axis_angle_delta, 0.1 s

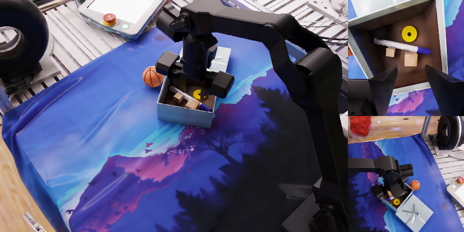R 430 -2 79, 2 -5 -100, -93 -37 0, 48. Camera 46 397 711, 45 -40 -80, -64 -76 1

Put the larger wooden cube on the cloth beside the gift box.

position: 0.0 0.0 -1.2; rotation: 0.25 0.93 -0.25 0.1; gripper: 4.4
